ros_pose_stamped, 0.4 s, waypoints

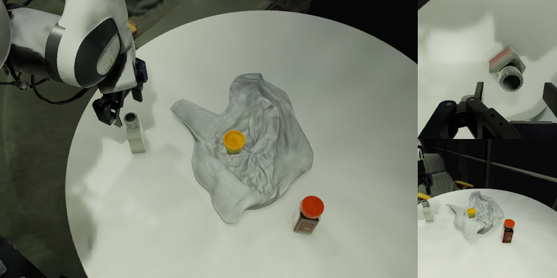R 538 274 141, 0 0 -100, 98 18 0, 68. Camera 249 -186 873, 40 33 -85, 63 -78 0
pose: {position: {x: 0.5381, y: 0.2743, z: 0.1411}, orientation: {x: 0.642, y: 0.767, z: -0.001, w: 0.001}}
gripper: {position: 0.0684}

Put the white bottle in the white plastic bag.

pose: {position: {x: 0.5389, y: 0.2731, z: 0.1015}, orientation: {x: 0.644, y: 0.765, z: -0.003, w: 0.000}}
